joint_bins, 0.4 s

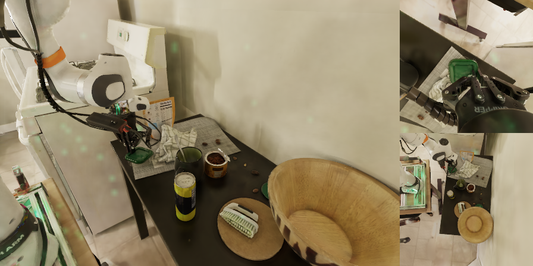R joints 21 7 5 -154 -2 160 7, 366 181 57, -2 0 -100, -35 94 0, 13. Camera 131 -425 522, 60 60 -54, 72 -70 2

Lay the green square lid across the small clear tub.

129 128 127 128 128 128 128 8
